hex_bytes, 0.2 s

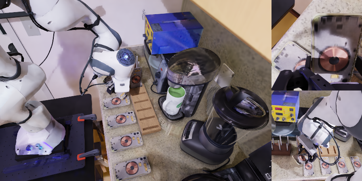R -105 668 624, -21 89 41, 63 -19 75, 76. Camera 749, 0 75 66, 100 0 0

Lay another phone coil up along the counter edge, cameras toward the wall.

8BC84A8EA9136CE53393A
